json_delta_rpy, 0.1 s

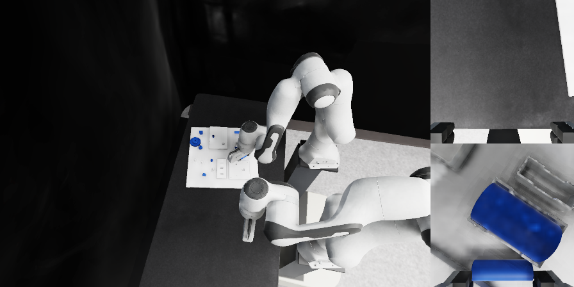R 374 -155 30, 1 0 -100, -73 -68 0, 48. L 324 256 301, -4 0 -100, 0 -100 0, 78. Camera 400 562 1298, 10 -52 -85, -98 -18 0

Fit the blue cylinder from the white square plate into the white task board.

{"right": {"position": {"x": 0.3, "y": 0.4, "z": 0.4}, "grip": 0.04}}
